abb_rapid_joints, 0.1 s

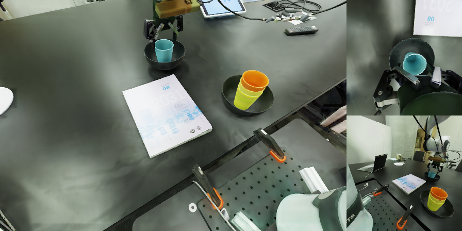R joints -5 44 5 -90 -5 133 2, 694 -3 85, -1 2 -100, 1 100 2, 89. Camera 132 261 473, 50 -29 -82, -47 -88 2
MoveAbsJ [-5.2,43.7,5.4,-90.5,-5.1,133.4,2.2], vmax, fine, tool0;
g_MoveTo 89.0;

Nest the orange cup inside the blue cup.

MoveAbsJ [-5.1,36.9,5.3,-93.4,-5.4,129.7,2.1], vmax, fine, tool0;
